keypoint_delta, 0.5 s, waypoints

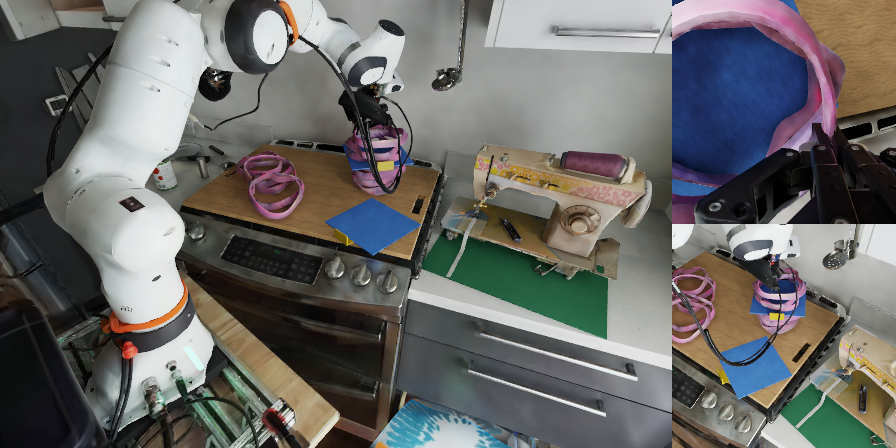R 61 412 1087, -21 89 41, -88 -35 32, 6. Camera 646, -1 59 81, 100 2 0

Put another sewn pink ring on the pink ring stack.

R497500496518506499480490511
